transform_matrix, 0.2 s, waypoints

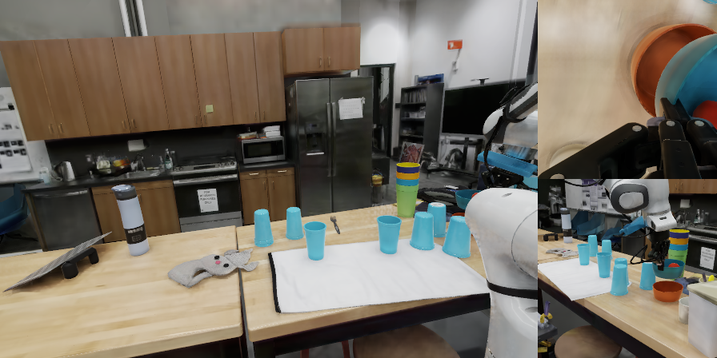R 406 -501 142, 26 4 -97, 95 16 26, 3. Camera -204 439 494, 94 -24 -25, -27 -96 -9
matrix: -0.169 0.951 0.257 0.406 0.986 0.163 0.044 -0.501 0.000 0.261 -0.965 0.142; gripper: 0.003

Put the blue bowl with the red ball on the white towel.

matrix: -0.169 0.952 0.255 0.407 0.986 0.164 0.039 -0.486 -0.004 0.258 -0.966 0.164; gripper: 0.000
